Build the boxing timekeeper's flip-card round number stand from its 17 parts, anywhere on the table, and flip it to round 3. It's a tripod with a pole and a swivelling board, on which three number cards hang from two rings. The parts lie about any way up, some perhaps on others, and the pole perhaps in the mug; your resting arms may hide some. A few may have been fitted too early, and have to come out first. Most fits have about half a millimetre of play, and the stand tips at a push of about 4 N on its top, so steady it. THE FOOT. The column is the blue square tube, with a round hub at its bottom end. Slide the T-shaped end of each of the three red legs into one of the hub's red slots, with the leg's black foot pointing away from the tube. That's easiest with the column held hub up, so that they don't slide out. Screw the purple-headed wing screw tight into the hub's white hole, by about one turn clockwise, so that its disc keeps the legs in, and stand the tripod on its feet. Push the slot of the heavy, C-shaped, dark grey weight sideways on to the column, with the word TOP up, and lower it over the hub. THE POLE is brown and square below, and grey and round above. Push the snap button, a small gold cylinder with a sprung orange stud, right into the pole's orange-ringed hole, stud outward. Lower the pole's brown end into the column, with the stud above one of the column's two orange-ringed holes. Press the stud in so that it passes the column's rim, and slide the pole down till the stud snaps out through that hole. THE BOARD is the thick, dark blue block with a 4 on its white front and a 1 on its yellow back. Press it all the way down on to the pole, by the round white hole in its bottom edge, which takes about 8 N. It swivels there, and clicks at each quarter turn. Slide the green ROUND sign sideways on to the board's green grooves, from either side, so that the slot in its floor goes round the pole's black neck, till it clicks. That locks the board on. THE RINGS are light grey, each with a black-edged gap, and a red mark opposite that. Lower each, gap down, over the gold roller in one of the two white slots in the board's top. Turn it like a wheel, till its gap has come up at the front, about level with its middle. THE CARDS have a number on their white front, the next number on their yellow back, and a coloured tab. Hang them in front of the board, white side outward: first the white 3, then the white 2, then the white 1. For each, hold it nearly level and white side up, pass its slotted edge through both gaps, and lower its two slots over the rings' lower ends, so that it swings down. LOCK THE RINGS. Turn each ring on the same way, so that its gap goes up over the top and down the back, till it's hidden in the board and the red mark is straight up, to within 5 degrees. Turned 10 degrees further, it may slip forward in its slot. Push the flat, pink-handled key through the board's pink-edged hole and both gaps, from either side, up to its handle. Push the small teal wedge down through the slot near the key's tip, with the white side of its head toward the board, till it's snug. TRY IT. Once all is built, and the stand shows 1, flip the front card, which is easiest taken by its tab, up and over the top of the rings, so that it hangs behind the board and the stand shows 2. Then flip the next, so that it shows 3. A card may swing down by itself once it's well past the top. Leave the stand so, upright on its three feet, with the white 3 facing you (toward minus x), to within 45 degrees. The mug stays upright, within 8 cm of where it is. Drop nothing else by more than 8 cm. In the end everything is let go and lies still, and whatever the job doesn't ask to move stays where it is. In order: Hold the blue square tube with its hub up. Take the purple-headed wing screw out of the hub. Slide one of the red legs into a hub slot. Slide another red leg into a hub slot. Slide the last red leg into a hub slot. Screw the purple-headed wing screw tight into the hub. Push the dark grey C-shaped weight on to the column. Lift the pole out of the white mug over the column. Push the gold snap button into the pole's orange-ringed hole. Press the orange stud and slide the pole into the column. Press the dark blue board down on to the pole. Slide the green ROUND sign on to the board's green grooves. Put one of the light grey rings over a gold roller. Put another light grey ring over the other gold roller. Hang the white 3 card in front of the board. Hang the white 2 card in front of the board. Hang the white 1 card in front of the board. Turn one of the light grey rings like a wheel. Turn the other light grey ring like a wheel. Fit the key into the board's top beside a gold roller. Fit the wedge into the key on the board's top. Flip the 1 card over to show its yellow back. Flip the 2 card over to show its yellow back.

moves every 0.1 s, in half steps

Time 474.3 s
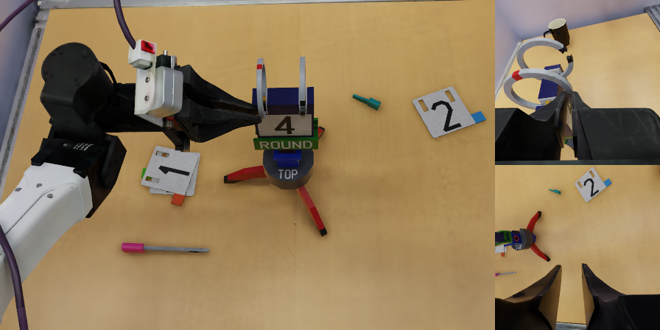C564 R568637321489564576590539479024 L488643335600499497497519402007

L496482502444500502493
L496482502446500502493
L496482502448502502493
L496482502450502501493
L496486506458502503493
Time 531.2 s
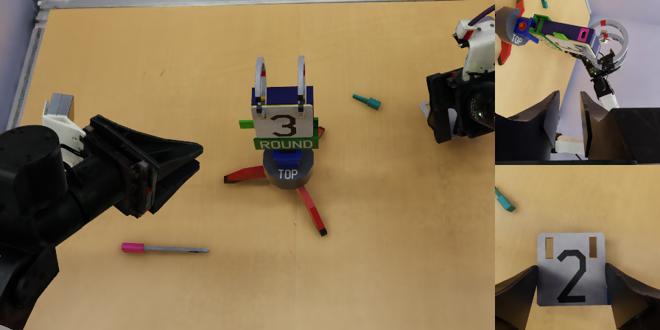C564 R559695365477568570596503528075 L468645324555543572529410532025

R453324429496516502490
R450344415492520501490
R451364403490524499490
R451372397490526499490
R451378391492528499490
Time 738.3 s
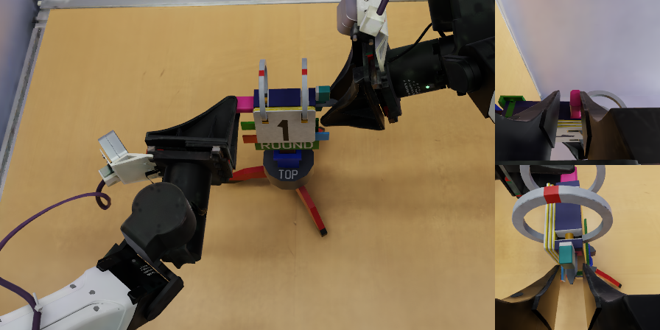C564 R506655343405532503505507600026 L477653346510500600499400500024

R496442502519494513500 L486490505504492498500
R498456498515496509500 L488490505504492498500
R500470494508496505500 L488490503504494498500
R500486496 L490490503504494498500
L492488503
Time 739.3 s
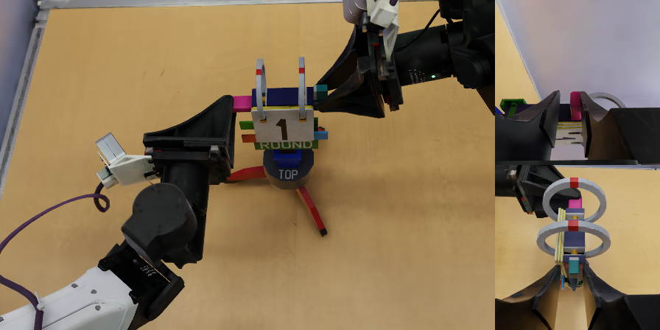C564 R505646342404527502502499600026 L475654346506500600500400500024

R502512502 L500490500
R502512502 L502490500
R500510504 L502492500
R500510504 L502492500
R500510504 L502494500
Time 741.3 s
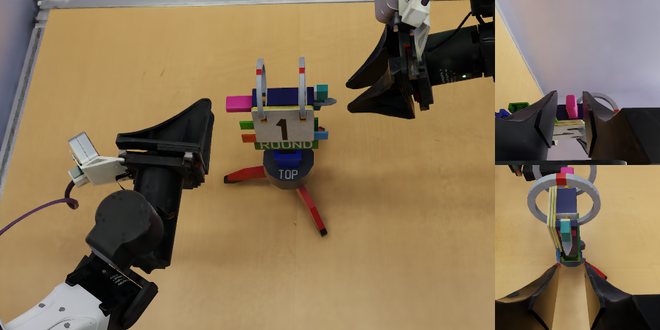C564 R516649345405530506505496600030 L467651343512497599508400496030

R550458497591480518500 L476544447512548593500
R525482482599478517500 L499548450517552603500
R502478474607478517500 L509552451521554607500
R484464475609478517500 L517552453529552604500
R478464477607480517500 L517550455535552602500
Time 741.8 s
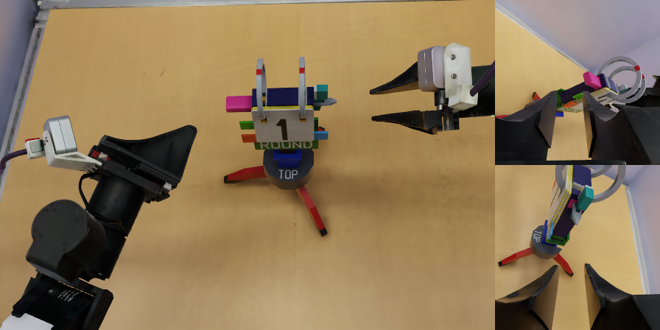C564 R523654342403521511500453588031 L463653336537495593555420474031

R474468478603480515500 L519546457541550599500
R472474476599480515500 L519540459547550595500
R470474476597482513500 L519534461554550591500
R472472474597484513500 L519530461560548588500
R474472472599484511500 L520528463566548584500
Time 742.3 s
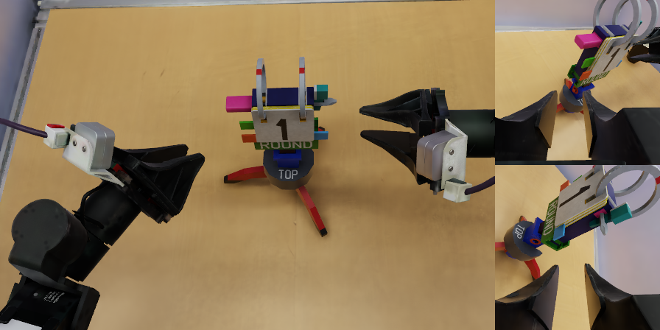C564 R520660339401512511498422562031 L465656331560496580574464443031

R476470470601486511500 L522526464570548579500
R478478467597488509500 L522526466573548575500
R478492467591488510500 L522522468579548569500
R482506473575490507500 L524524470583548565500
R486512477563492506500 L524524472586548560500
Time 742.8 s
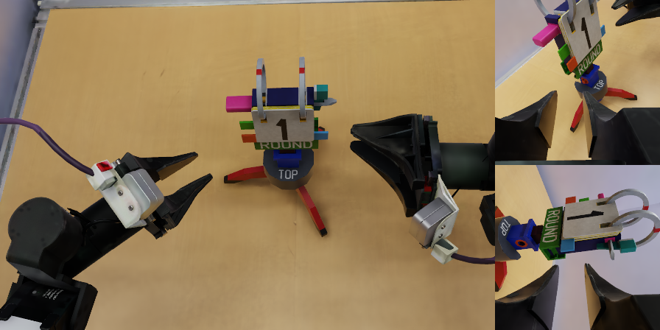C564 R516664334400502508499401517031 L469658326583497556555529422031

R491512479544494503500 L526520472592548554500
R491514481532494502500 L526516472595548548500
R491508485520494501500 L526516474597548542500
R491502489512496501500 L526514476599548537500
R493498490508496501500 L527514478600548531500
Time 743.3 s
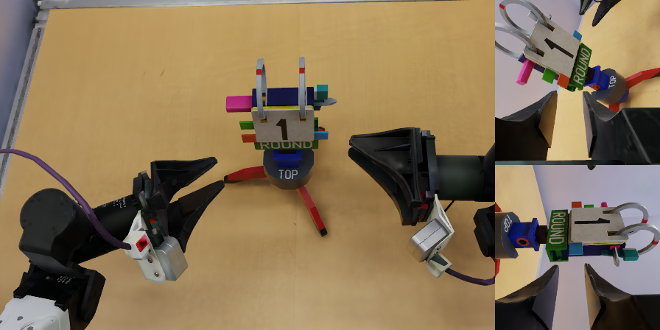C564 R516666332400500507500400502031 L475661323596498529520579442031

R493496490506496502500 L527512478602548525500
R493500490 L527512488601546517500
R493502490 L526508496599546513500
R495502492 L523504520585540506500
R496502496 L521500541572536503500
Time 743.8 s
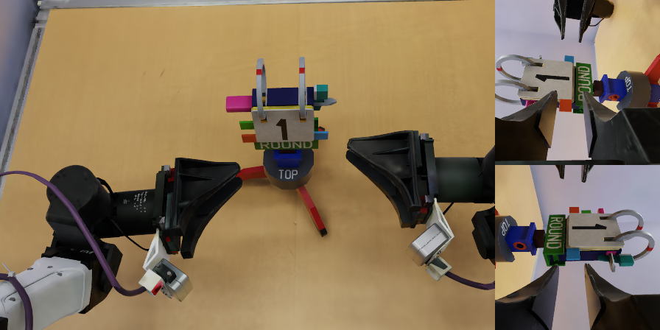C564 R515666331400499505500400499031 L480665324600499502501599487031

R500502498 L512504551544522501500
L502508552518510501500
L496504530
L495504516
L494506506
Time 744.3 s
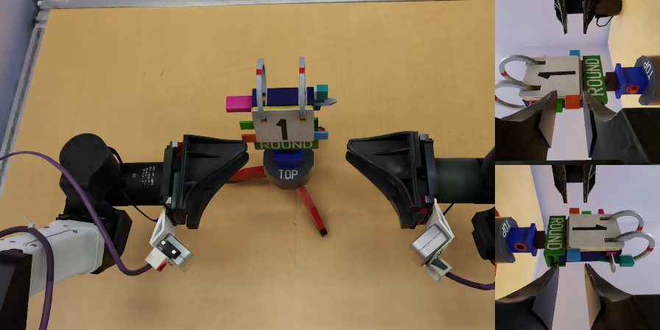C564 R515666331400499504501400499031 L482665331600499496501600502031

L494508506494502500500
L494510506494502500500
L494510506492502501500
L494508506492500503500
L496504502492500501500
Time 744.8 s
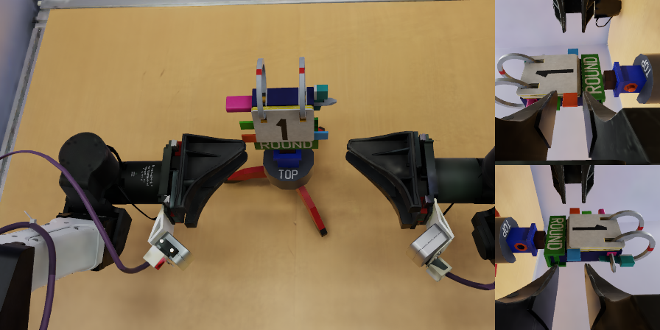C564 R515666331400499504501400500031 L481666332600500496501600502031

hold
hold
hold
hold
hold
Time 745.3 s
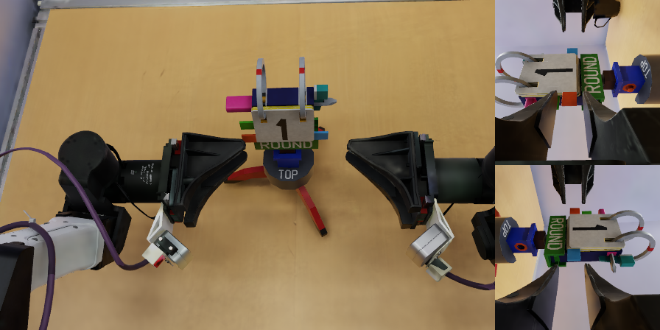C564 R515666331400499504501400500031 L481666332600499496501600500031

L504500506
L509498511502498500500
L513496515
L515494519
L511498521
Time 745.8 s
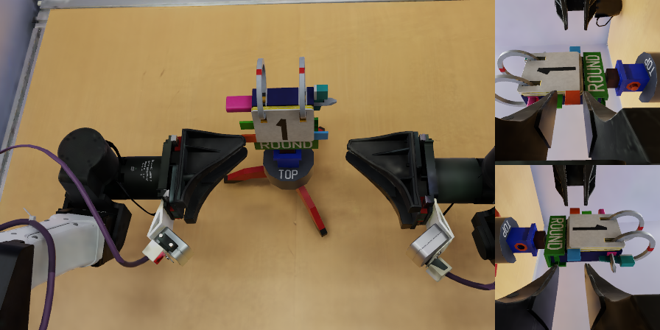C564 R515666331400499504501400500031 L482665334600499496501600501031

L508502524
L506508524
L505506518
L507504512
L507502508
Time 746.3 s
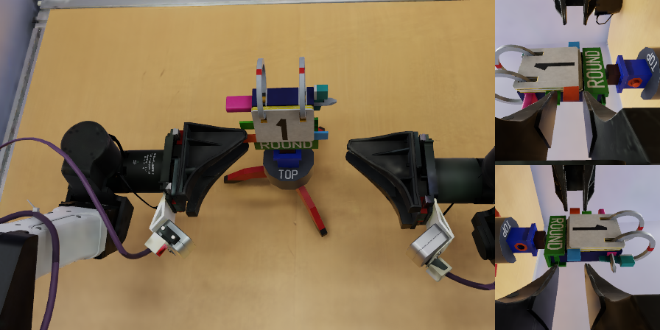C564 R515666331400499504501400500031 L482665336600499496501600501031

L507502508
L507502508
L506502506
L504502504
hold
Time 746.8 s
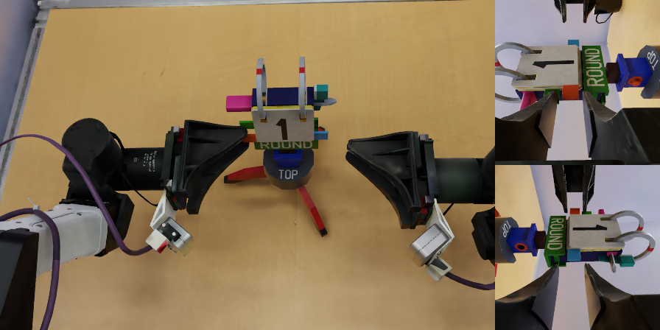C564 R515666331400499504501400500031 L482665337600499496501600500031

hold
L502500502502498500476
L502500502502498498476
L502500500500498498483
L502500500500500500490
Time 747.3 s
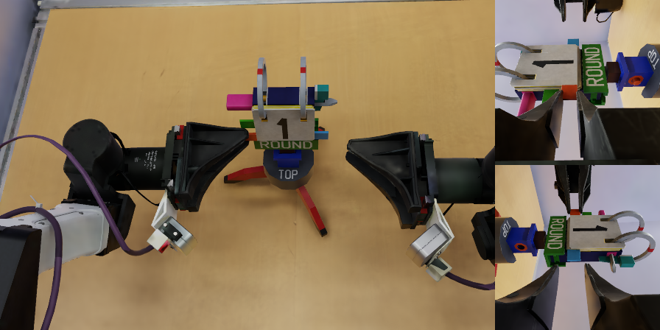C564 R515666331400499504501400500031 L482665337600499496501600501017

L500500498498500500490
L500500498498498500490
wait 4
L499500488468500500490
L498502476440500502490
L497496462418500502490
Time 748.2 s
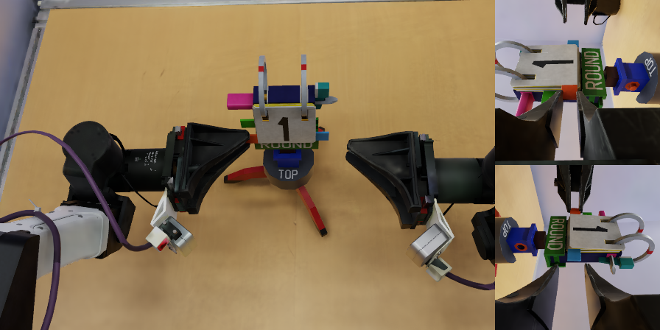C564 R515666331400499504501400500031 L483665335600499497501599488017

L495494454406502502490
L495488452404502503490
L495486454402502505490
L495482454402502505490
L497480454402502505490
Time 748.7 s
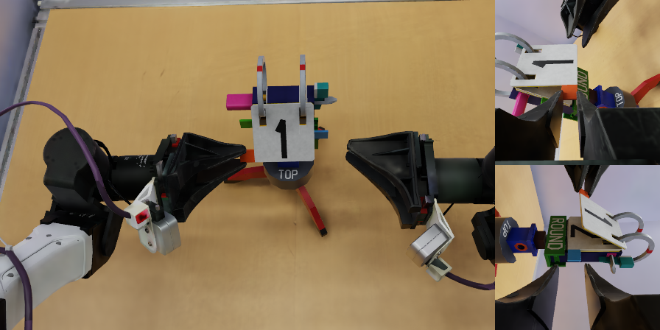C564 R515666331400499504501400500031 L482660328600499498500580440017

L497472458404504505490
L499466462404504505490
L500456472406504504490
L500450474408504504490
L499446480410504504490
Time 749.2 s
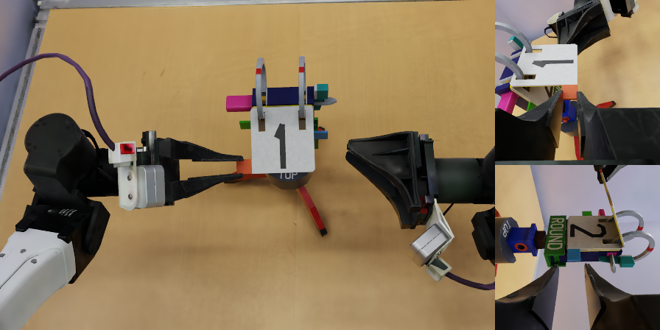C564 R515666331400499504501400500031 L482652322600500499500538407017

L495442486410504504490
L495438490412504504490
L496436494414504502490
L498434498414506502490
L496436502414506502490
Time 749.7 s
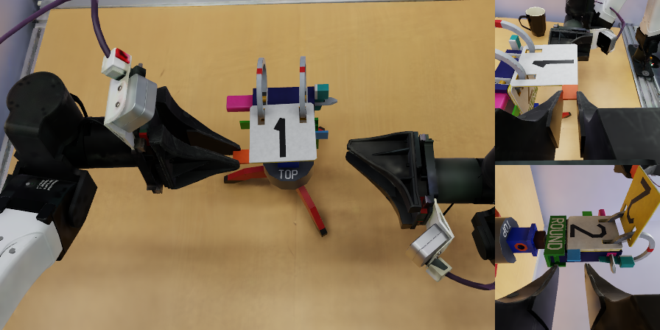C564 R515666331400499504501400500031 L482640322600501500500487401017

L497438514414506502490
L495442520414506502490
L494446528414506502490
L492446533414506502490
L492450537416508502490
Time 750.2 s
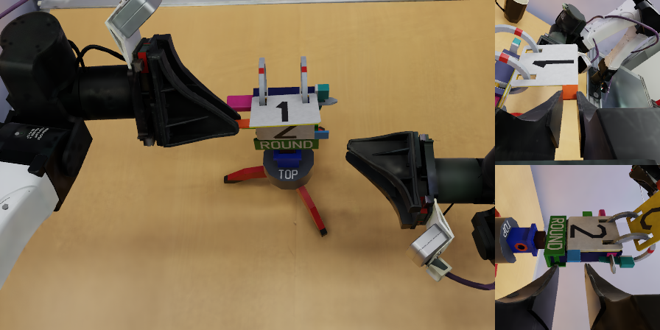C564 R515666331400499504500400500031 L483630328600502501502440420017

L491452539416508502490
L491458543416510502490
L489462547418508500490
L489468551418510500490
L490472555418508500490
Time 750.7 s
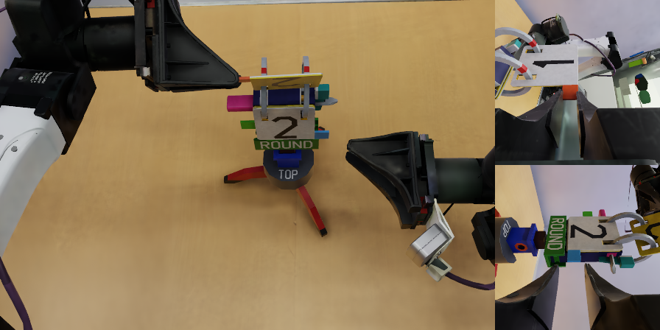C564 R515666331400500504500400500031 L484623338600503500503408462017

L488476561422510499490
L488482561422510499490
L486492559422510499490
L486500559424510499490
L486508553430508499490
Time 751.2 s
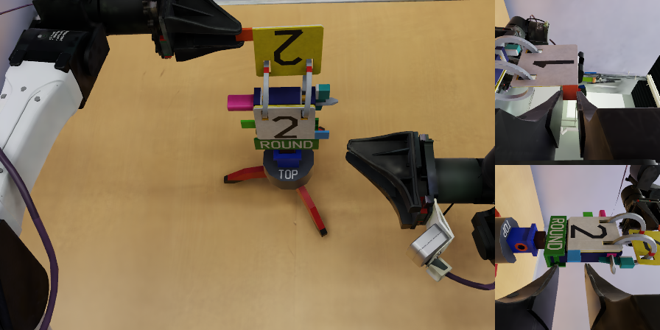C564 R515666331400500504500400500031 L485623350600503499503400507017

L485512549438508498490
L485518541464508498490
L486518535488510497490
L485508519506510496490
L484502507510510495490
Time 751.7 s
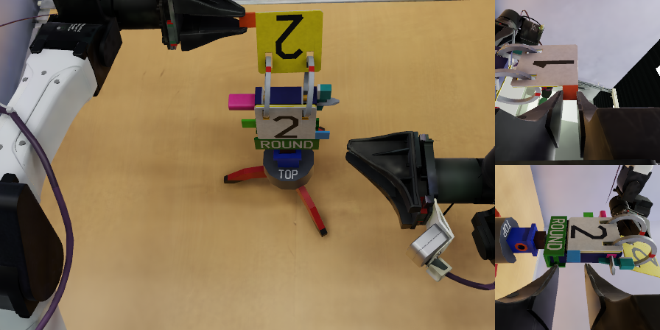C564 R515666331400500504500400500031 L485628359600503498504408538017

L484494499514508497490
L484494497516508497490
L484496497514508497490
L484496497516508497490
L486496497514508497490
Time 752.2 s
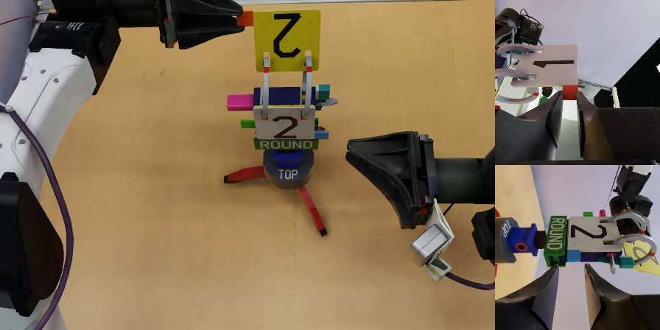C564 R515666331400500504500400500031 L484627359600503497504407537017

L488498499512506497490
L494500498508506497490
hold
hold
hold
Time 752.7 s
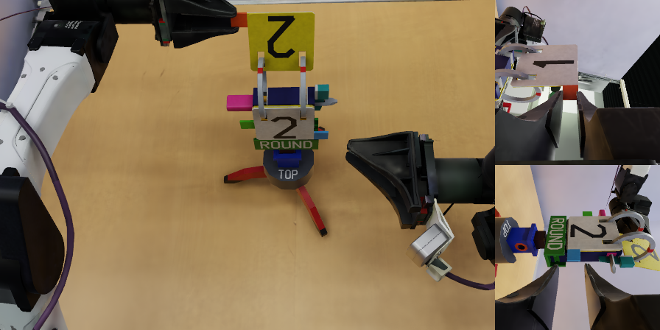C564 R515666331400500504500400500031 L483627358600502494503405530017

hold
L502500502494498500490
hold
hold
hold
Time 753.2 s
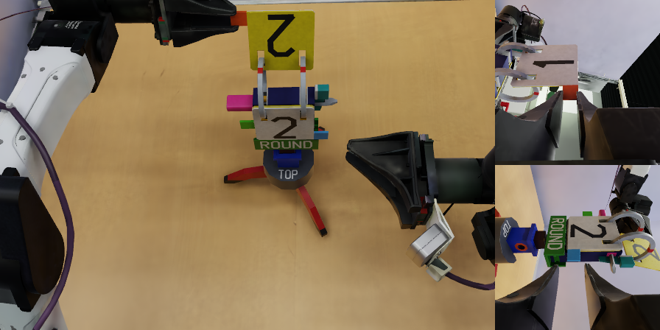C564 R515666331400500504500400500031 L483627358600502494503405532017

L502504500
L502504500
L502504500500498500517
L500504500500498502517
L502504500500498500515
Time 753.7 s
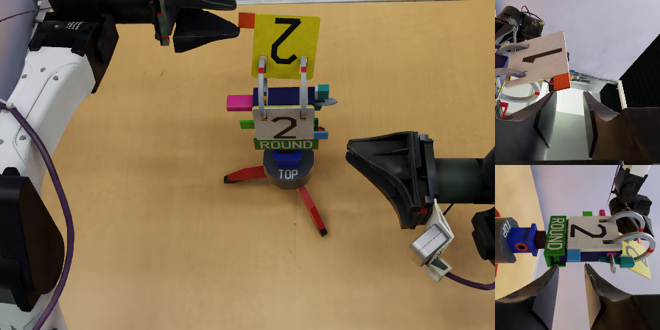C564 R515666331400500504500400500031 L483627359600502494503406533032

hold
hold
L500496498
L500494496
L490496495500502500500
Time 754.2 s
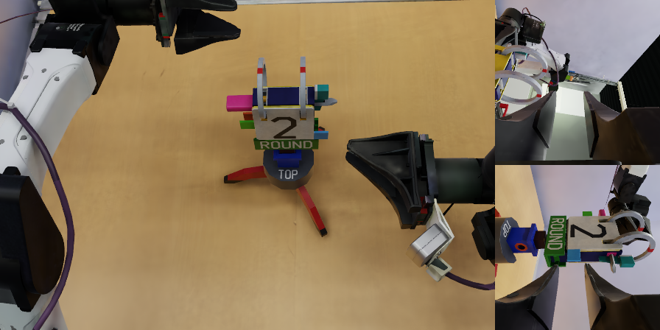C564 R515666331400500504500400500031 L483628359600502495503405532033

L480500493498502500500
L473502492
L473502490496504500500
L473498490
L475494488
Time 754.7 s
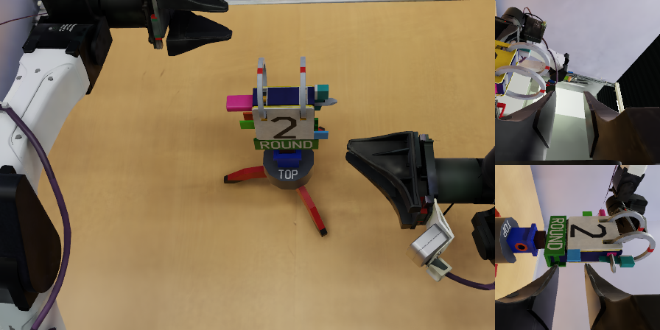C564 R515666331400500504500400500031 L480629360600502496503406535033

L477490488
L477484492506504500500
L480480495508502499500
L485476493510502499500
L489476493510504499500
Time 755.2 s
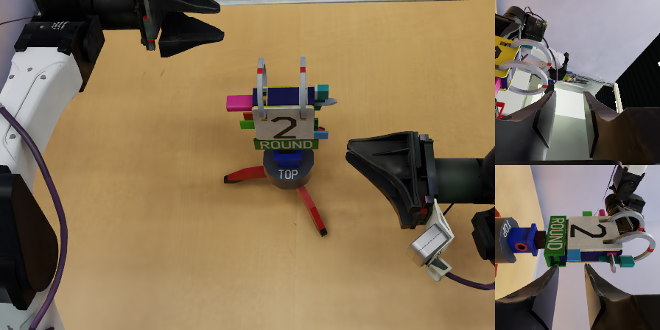C564 R515666331400500504500400500031 L478630360600502496503407536033

L491478491508504499500
L491480493508504499500
L491482493506504500500
L491484493506504498500
L492488495506504498500
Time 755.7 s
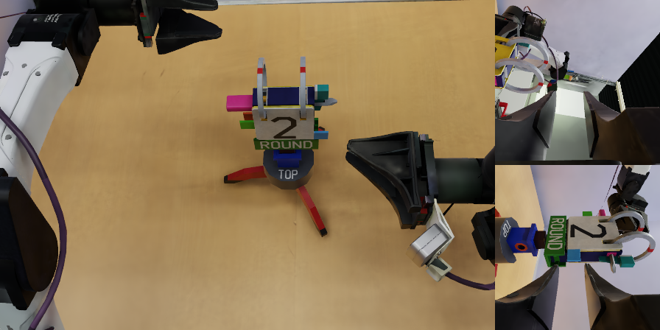C564 R515666331400500504500400500031 L478628359600502496503406533033

L494496496
L498498498
hold
hold
hold
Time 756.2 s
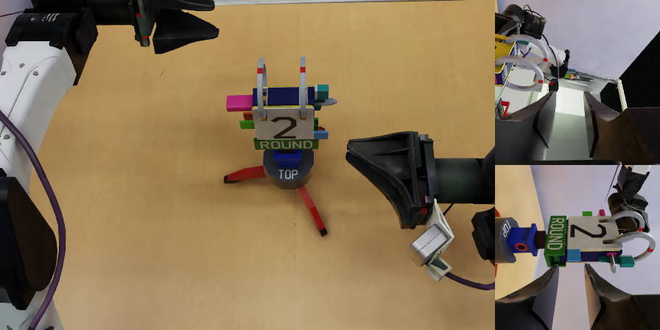C564 R515666331400500504500400500031 L477627359600502495503405532033

hold
hold
hold
L500504498
L500506498
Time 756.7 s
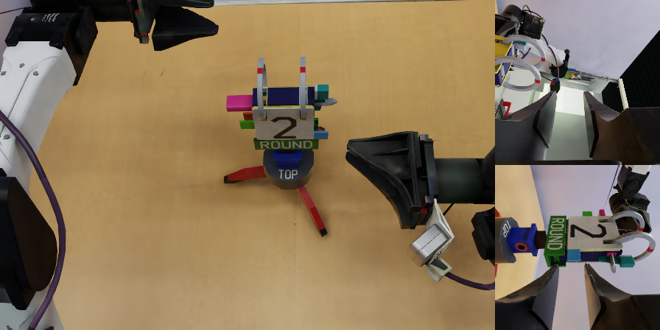C564 R515666331400500504500400500031 L477626359600501495503405531033

L500508498
L500506498
L500502496
L500500498
hold
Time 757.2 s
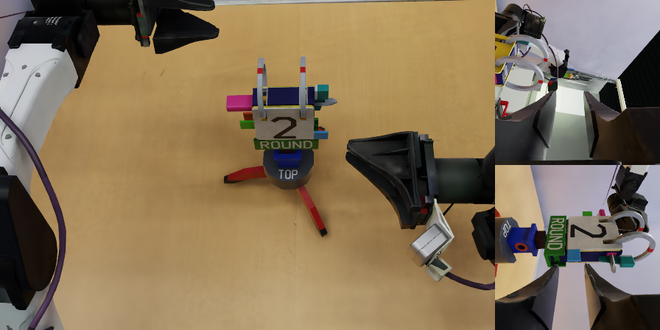C564 R515666331400500504500400500031 L477628359600501495503406533033

L500496496
L500496496
R485498511500502500500 L500498498
R473498520 L500496498
R466496526500504502500 L500496496
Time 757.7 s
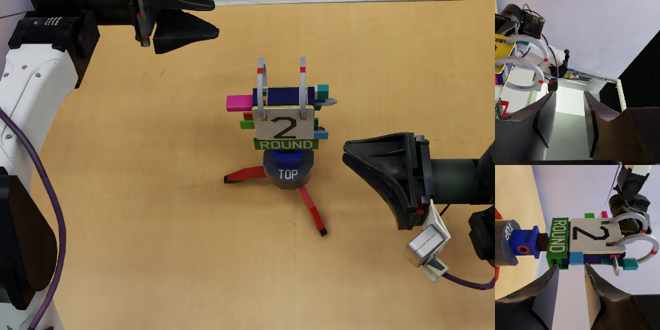C564 R513667331400500504500400501031 L477628359600501495503406533033

R464490529 L500496496
R470488528502504502500 L500496498
R476484524 L500496498
R479484521 L500496498
R486486523 L500496498
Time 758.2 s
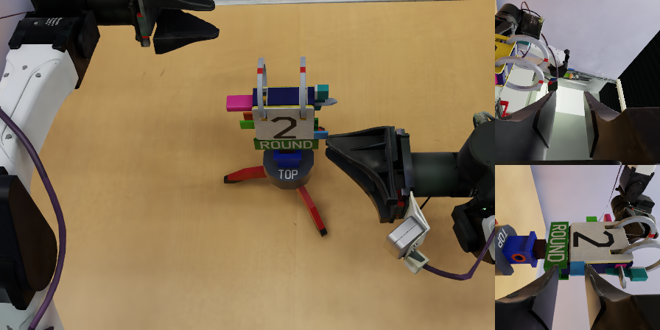C564 R508667333400500503500400502031 L477628359600501495503406533033

R492488527 L500496498
R496488530504504502500 L500496498
R498488526506504502500 L500496498
R499486520506504502500 L500496498
R499486516504504502500 L500496498
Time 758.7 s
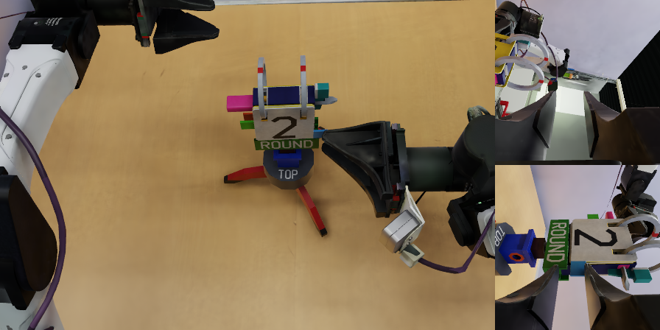C564 R507668335400500503500400502031 L477628359600501495503406533033

R499486516 L500496498
R499486516 L500496498
R499486516
R499488514
R499488512
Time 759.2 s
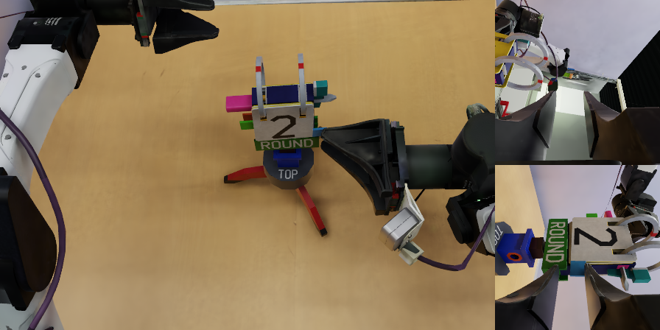C564 R507667336400500503500400501031 L477627359600501495503405533033

R501490510
R501490510
R501492508
R500496502
R499506492
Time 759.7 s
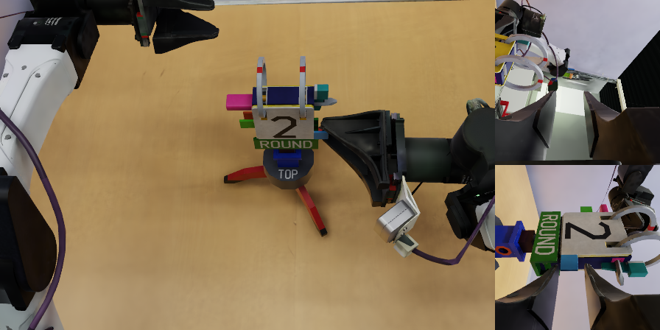C564 R507665339400499507501400499031 L477627359600501495503405533033

R501508488
R499508488
R499506488
R499508488
R501506488
R501506490
R500502494
hold
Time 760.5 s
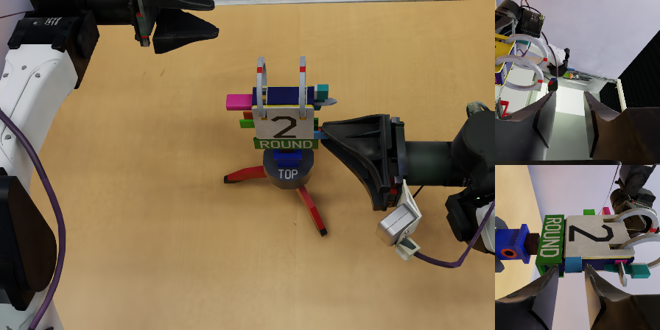C564 R507666337400499505501400500031 L477627359600501495503405533033

hold
hold
hold
R500498500500500500476
R500498500500500500476
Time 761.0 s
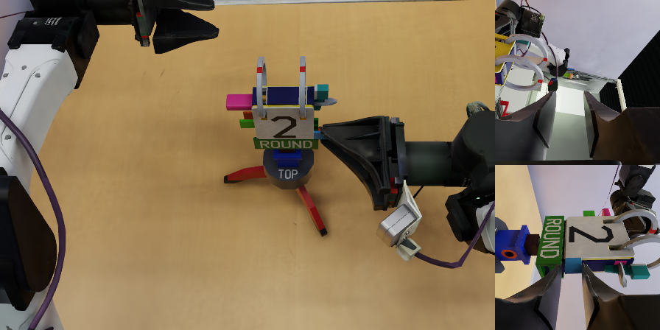C564 R507666337400499505501400500021 L477627359600501495503405533033

R500498500500500500483
R500500502500500500490
R500500502500500500490
R500500500500500500490
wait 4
R497504486470500500490
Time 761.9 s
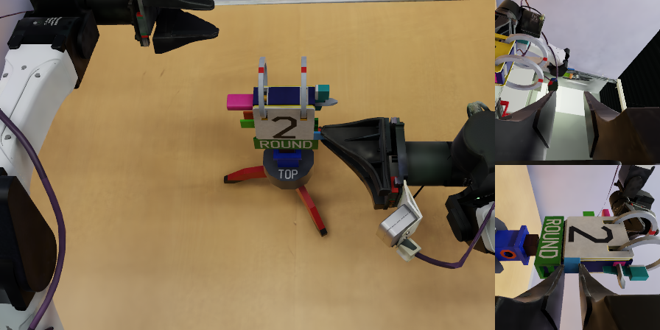C564 R507666337400499505501400500017 L477627359600501495503405532033

R496508472440498500490
R497502458416498500490
R499498450404500499490
R498488448400500499490
R498482448400500499490
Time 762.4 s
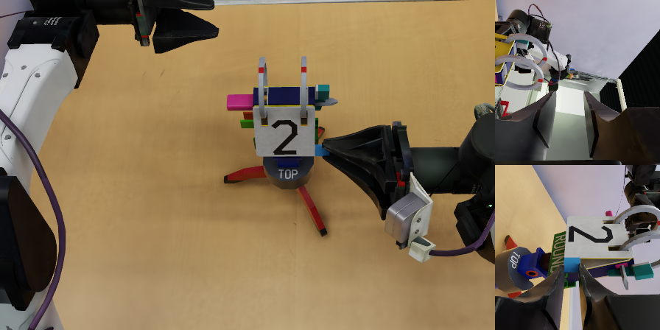C564 R507663330400501503501409541017 L477627359600501495503405532033

R497476454402502501490
R497472456402502501490
R495468462404502503490
R496460466404500503490
R496452472406500504490
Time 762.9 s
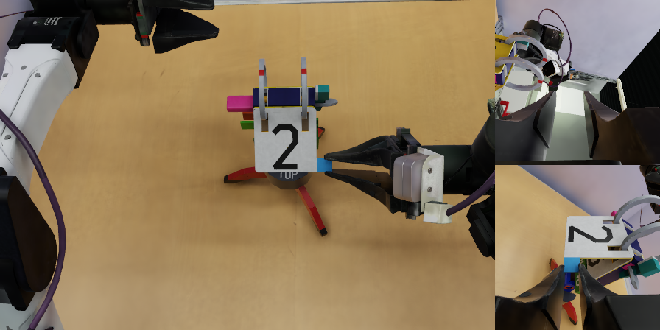C564 R507657323400501504502443582017 L477627359600501495503405532033

R498448476406500504490
R499442480408500504490
R499436484408500504490
R501432490408500504490
R501430492410500506490
